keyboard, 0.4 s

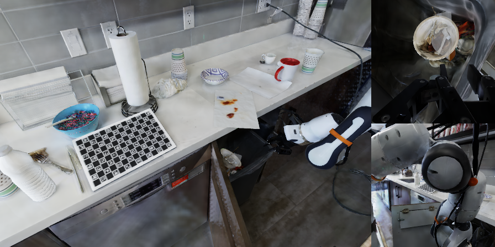R 381 763 673, -47 80 37, 62 60 -51, 33. Camera 530, -3 65 76, 100 5 0

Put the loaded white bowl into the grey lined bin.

esc
